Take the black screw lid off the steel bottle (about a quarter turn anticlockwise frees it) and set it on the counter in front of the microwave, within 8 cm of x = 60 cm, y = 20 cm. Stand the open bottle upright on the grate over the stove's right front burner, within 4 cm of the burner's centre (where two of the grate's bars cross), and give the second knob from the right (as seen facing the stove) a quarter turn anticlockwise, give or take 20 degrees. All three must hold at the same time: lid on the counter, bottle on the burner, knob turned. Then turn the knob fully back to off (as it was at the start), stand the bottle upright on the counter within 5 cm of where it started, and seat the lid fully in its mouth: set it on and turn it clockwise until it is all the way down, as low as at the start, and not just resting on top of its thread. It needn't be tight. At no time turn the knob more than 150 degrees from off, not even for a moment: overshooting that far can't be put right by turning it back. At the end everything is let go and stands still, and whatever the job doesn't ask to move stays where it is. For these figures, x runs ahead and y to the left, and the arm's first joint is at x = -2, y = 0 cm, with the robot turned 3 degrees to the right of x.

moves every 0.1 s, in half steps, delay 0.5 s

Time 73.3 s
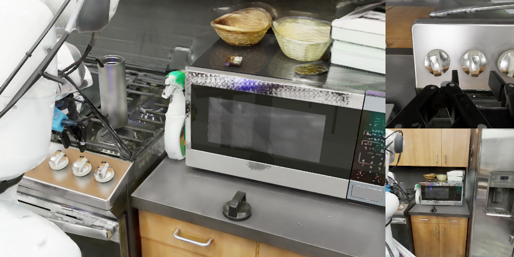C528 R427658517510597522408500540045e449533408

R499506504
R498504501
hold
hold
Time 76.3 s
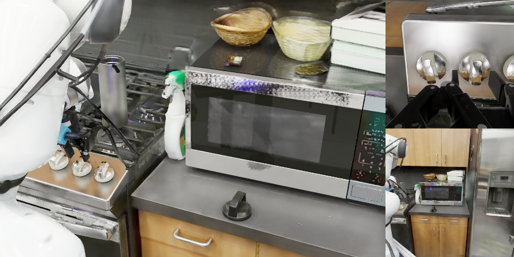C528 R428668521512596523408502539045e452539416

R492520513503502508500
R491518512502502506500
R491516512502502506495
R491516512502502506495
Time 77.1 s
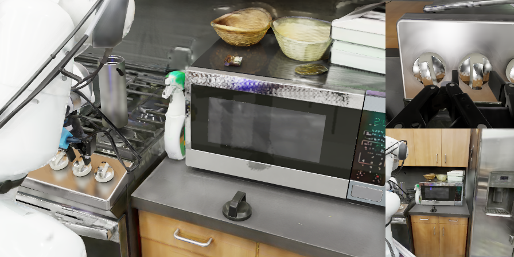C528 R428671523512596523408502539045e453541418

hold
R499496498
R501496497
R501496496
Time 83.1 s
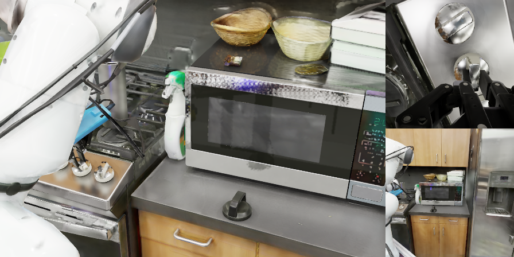C528 R426673525510596525425524438019e460545420

R501500497507572521490
R501500497502540512490
R499500498501520508490
R499500498500516506490
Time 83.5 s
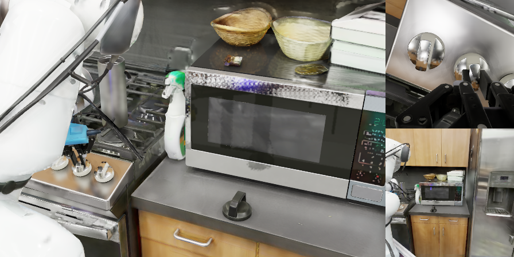C528 R426673525510596525401511499019e455543420

R499500498500516506519
R499500498500516506519
R499500498500512506519
R499500498499504503513
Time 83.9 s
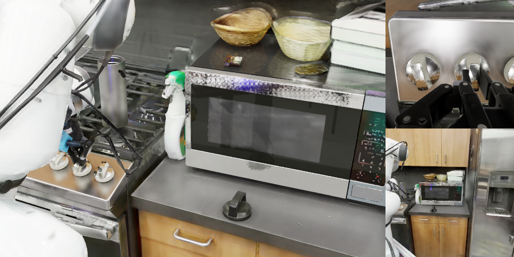C528 R427673524511596525408500539019e452542420

R496500501
R493504505500494500500
R494504506500494500500
R496504506500494500500
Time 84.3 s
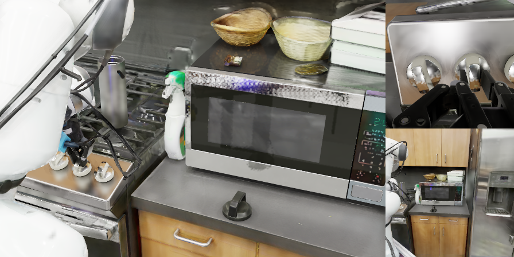C528 R427673524510596525411498545031e452542420

R498504505
R500504506
R500504506
R499504504
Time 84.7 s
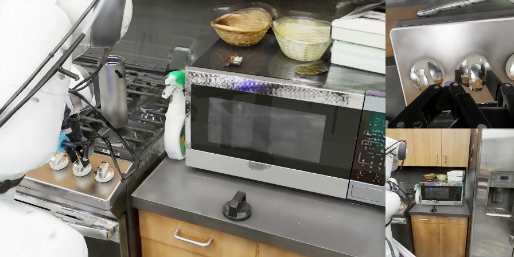C528 R427672523510596524412498548038e452542419

R499504504
R499504504
R499504504
R499504504
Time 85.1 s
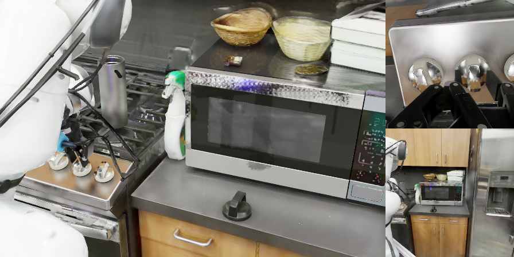C528 R427672523510596524411498546038e451542419

R499504504
R499504504
R499504504
R499504504
R499502504
R499502504
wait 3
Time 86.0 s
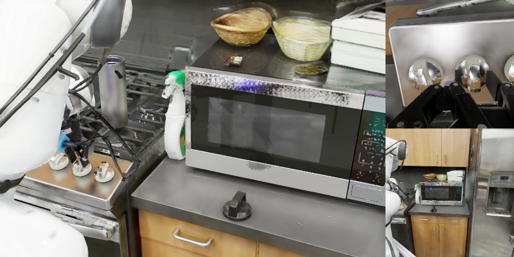C528 R427673523510596524411498546038e451542419

hold
hold
R499482496499496498500
R497464491499492498500
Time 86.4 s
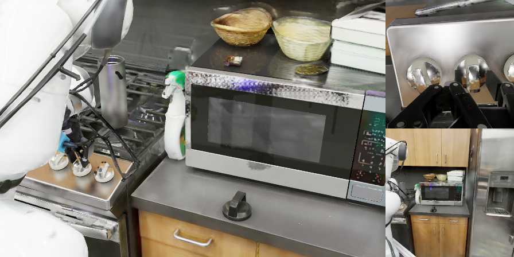C528 R427673524510597524411497546038e452542420

R496432489499488496505
R499402485499486496505
R509370495498488494517
R517348505499490492512
R516382498497494492524e477454436
R516380503498494494513
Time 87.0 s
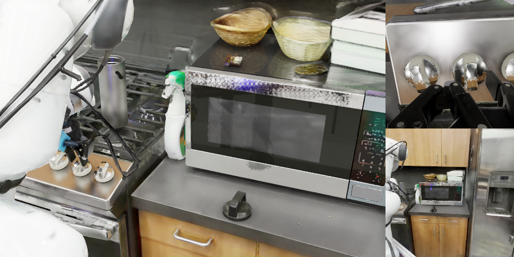C528 R426672525509596525410497543038e452542419

R510424492497496497511e488474460
R508452487e499482473
R503478480e506490481
R502490476495502498500e508494487
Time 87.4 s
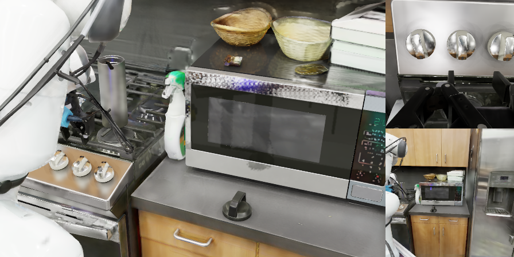C528 R426656529507596527407497536055e452537413

R504450494495498498500
R509412514497494497512
R515374537499490496512
R524364561499488498522
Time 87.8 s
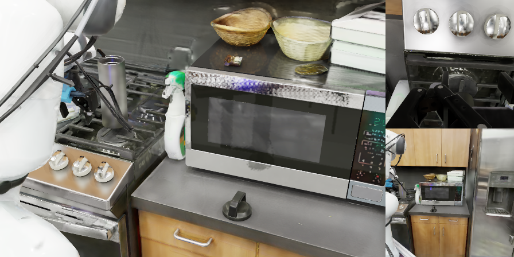C528 R427645531507596529405497533067e451534409

R527366575499488498512
R525400580498490501510
R517436583497490503500
R509468590496490508500
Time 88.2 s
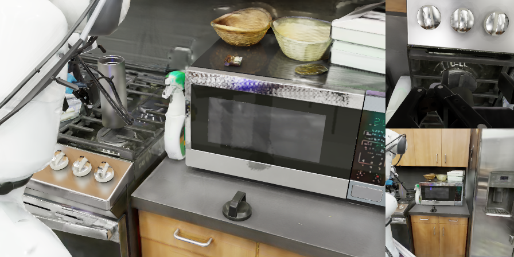C528 R428638532507596528405498531072e453534407

R501494574496492506500
R507506580496492506500
R510508581497492503500
R513504583498492501500
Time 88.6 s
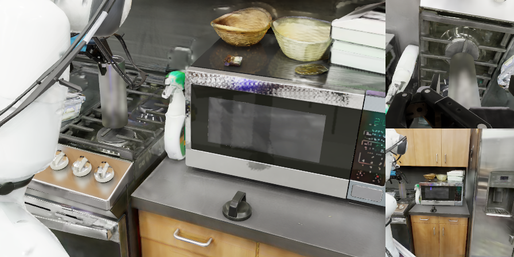C528 R435619542510595530403502526089e453534407

R511502577498494501500
R501502555
R497502546498496501500
R497500539
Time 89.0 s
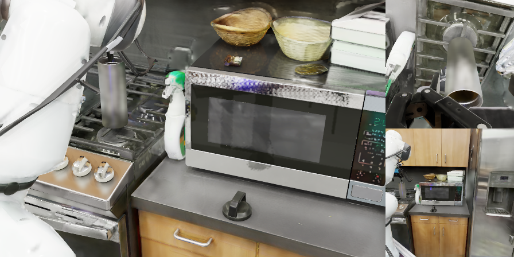C528 R438614554506595530402499521089e457541416

R498498537499496498500
R499498534
R496500531
R495500527497496499500
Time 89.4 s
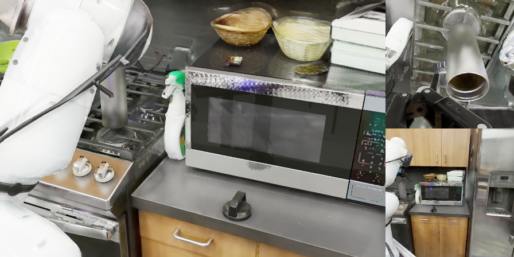C528 R441615563504595530402499518089e459548424

R495500527
R494500525
R494500524
R492500518
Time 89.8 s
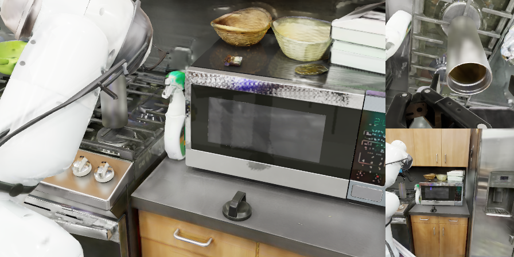C528 R442615567504595531402498517089e458552428

R490500512
R490500508
R489498504
R491498503
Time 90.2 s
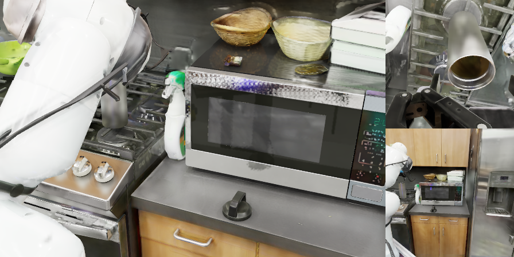C528 R444615571503595530401498516089e458556431

R491498503
R492500503
hold
hold
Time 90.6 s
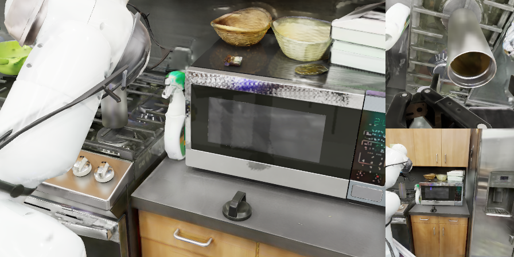C528 R444615572503595530401498516089e457558432

hold
hold
hold
hold
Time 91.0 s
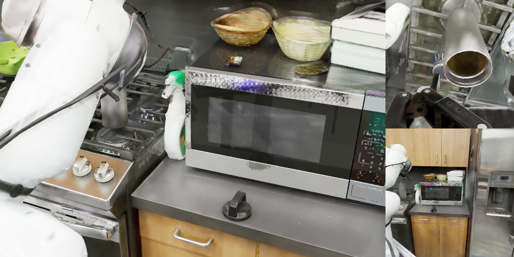C528 R442615573504595530401499516089e456558433

hold
R503512503
R506524511502498499500
R507542514
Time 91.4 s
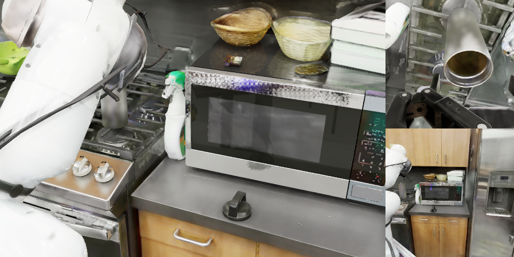C528 R442615573504595530401499516089e456559433

R506550517
R502544516
R498540513
R497532510
R496526506
R495524504
R494518502
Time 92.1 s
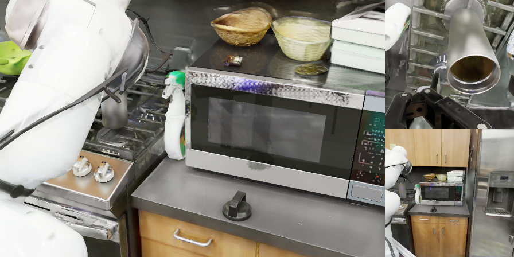C528 R444620573504596529401500515089e456560434

R494520502
R496520499
R496522499
R496522499
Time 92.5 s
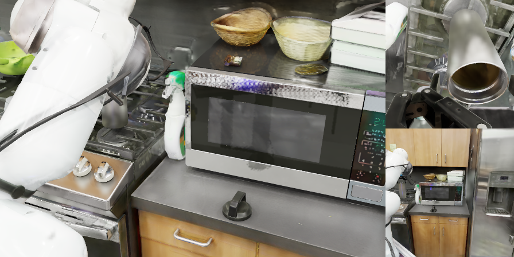C528 R444626575504596529401499515089e457563436

R496516499
R496510499
R495506498
R495504498
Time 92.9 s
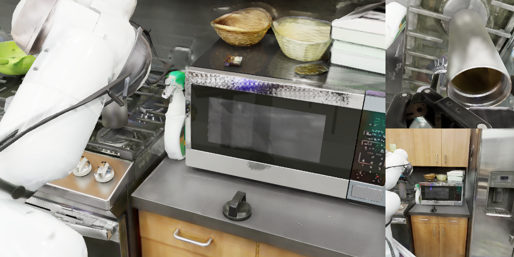C528 R444628575504596529401499514089e457564436

R495504498
R495504498
R497504497
R501502496
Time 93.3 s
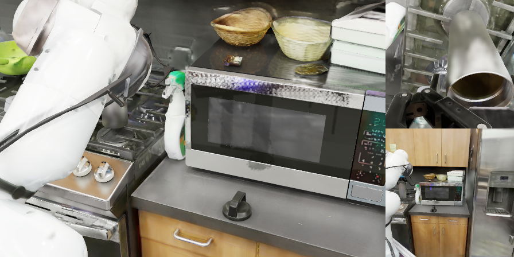C528 R444630575504596529401499514089e457564436

R502498495
R504494494
R504492494
R504492494
R504494492
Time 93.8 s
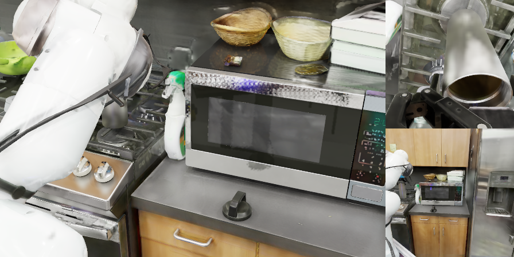C528 R443631576503595530401499513089e457564436

R502498495
R501500496
hold
hold
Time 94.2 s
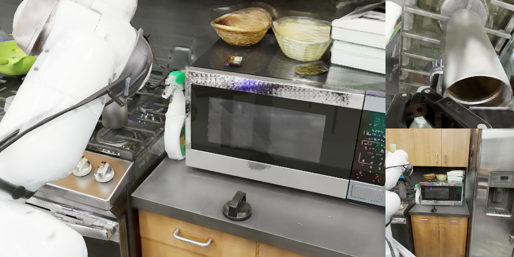C528 R443631576503595531401499515089e457564436

hold
hold
hold
R499500503500500500460
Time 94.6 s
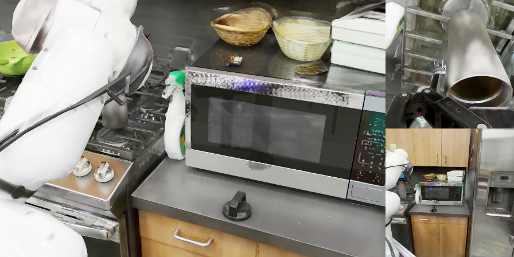C528 R444630575504595530401500515089e458563435

R499500503500500500460
R499500503500500500460
R499500503500500500460
R499500503500500500460
R499500503500500500460
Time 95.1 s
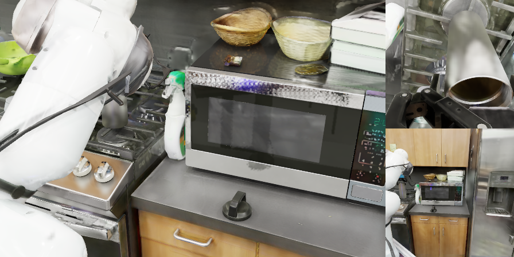C528 R444630575504595530401500515089e458563435

hold
hold
hold
hold
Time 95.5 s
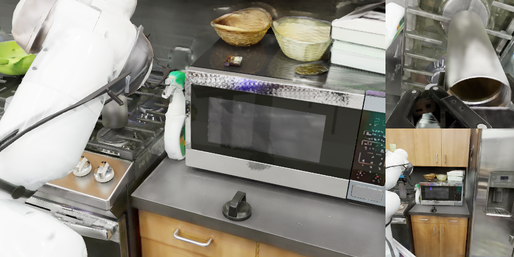C528 R444630575504595530401500515075e458563435

R499484503
R499468503500504500490
R502448495
R504430488498506501490
R512428462498508501490
R514434440499508503490
R520454414497508503490
R525474393497508503490
R526486389499508503490
R529492385499508503490
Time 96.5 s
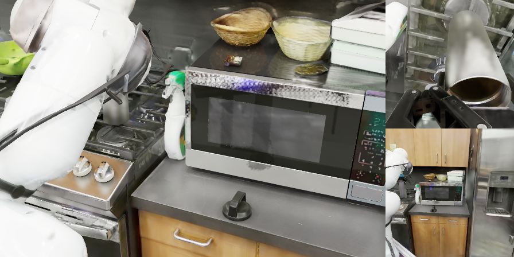C528 R445626575506595531401501517075e458561434

R531492385499508503490
R534490386499508503490
R542488392500508500490
R548486398502508499490
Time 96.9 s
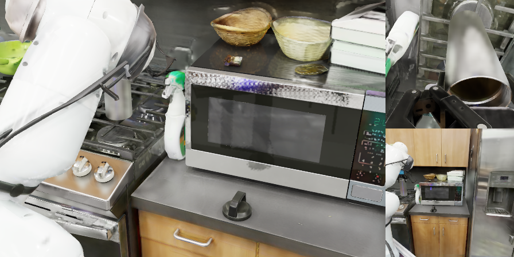C528 R448620568507595530402500521075e459554429

R553484405502508499490
R561482416502506499490
R569480426502504499490e461452431
R570480439502502499490e462460441
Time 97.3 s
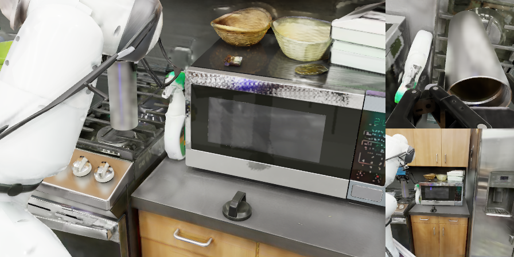C528 R455621553507595529403499526075e462542415

R572488451504502499490
R574496459503502497490
R565500468504502499490
R558514473504502499490
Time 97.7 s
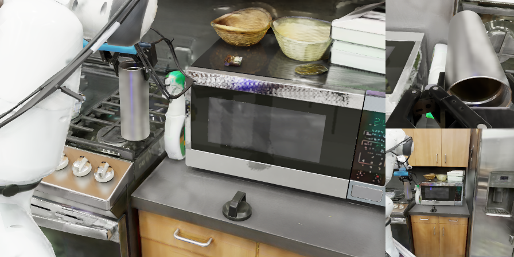C528 R465621540508596528405499532075e461534405

R549522478
R540526481504500499490
R533522486
R525518493504498499490
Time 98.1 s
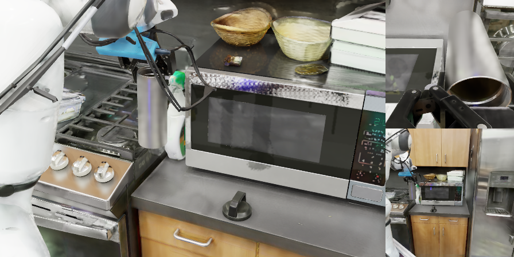C528 R477623532510596527407500536075e459531399

R519512500
R514508503506496498490
R512506509506496498490
R510504509506496498490
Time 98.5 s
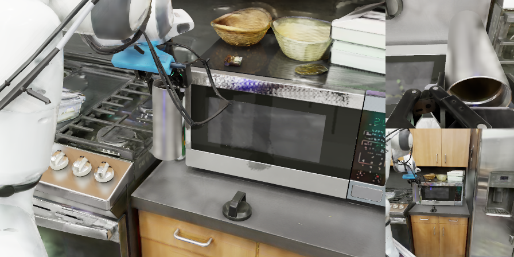C528 R486629528511596526408500539075e461531398

R510504511504496499490
R510506511
R509506514
R506504517506496500490
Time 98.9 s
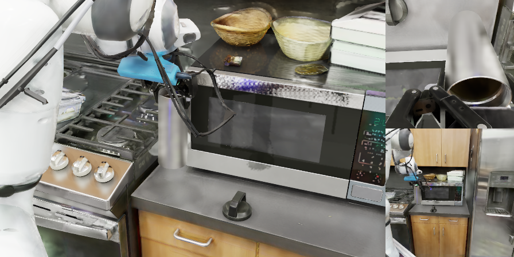C528 R489633525511596526409499541075e462531398

R503500520506496500490
R501496521506496500490
R499494520
R499492520
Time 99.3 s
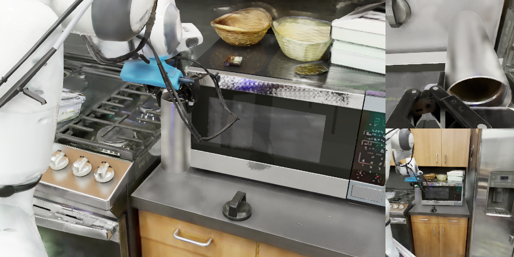C528 R490635524512596526409500541075e462531398

R499492520
R498494518
R498496513
R498496511
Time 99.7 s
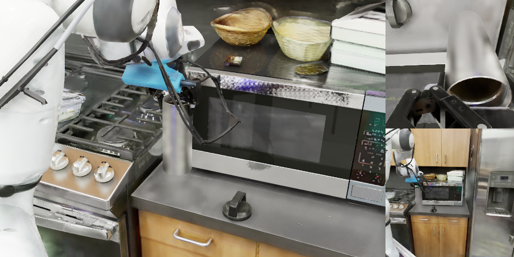C528 R491637524512596526409500541075e462532398

R499496509
R500496506
R501496504
hold
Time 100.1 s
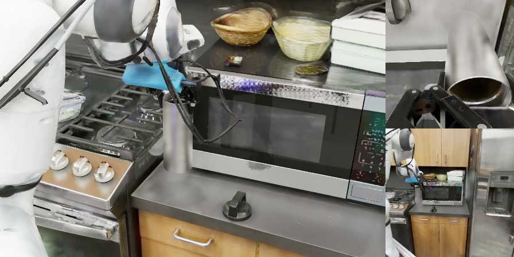C528 R491636525512595528408500540075e463532398

hold
hold
hold
hold
